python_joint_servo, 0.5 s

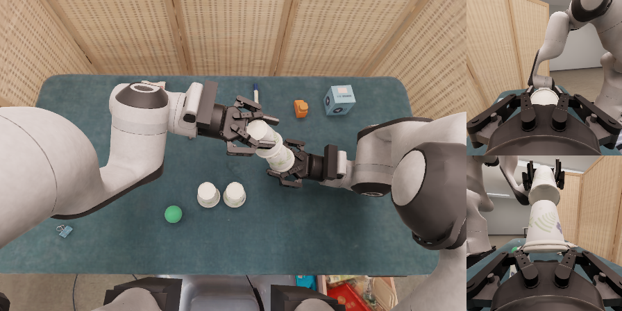R joints -10 34 -7 -134 83 77 145, 432 -105 144, 10 99 14, 99 -10 3, 67. L joints -9 1 -2 -138 -89 100 96, 429 -76 317, -9 -99 -13, -99 10 -4, 46. Camera 171 -1 835, 36 0 -93, 6 -100 2
right.servo_j([-0.172, 0.598, -0.115, -2.337, 1.446, 1.338, 2.529])
right.gripper.move(0.067)
left.servo_j([-0.160, 0.014, -0.036, -2.411, -1.558, 1.739, 1.675])
left.gripper.move(0.046)

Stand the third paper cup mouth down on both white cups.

left.servo_j([-0.106, -0.275, -0.009, -2.624, -1.349, 1.807, 1.562])
